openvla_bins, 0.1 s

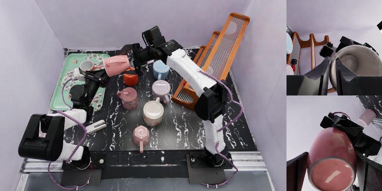R -97 -144 737, -83 18 53, 31 93 18, 78. L -160 -124 770, 38 -88 28, -8 -33 -94, 11. Camera 852, -1 -51 -86

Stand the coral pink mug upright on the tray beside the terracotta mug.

128 128 129 128 128 128 107 128 128 127 129 128 128 0
